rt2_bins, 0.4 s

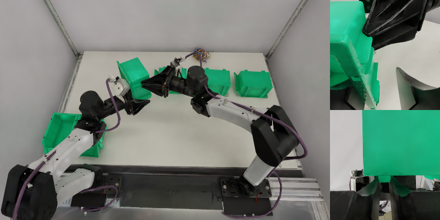R 312 100 292, 33 95 1, -3 3 -100, 16. L 292 109 237, 53 -85 0, -85 -53 -1, 45. Camera -115 16 851, 49 2 -87, 2 -100 -1

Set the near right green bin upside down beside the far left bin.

0 138 105 126 124 126 128 255 102 165 129 128 128 129 123
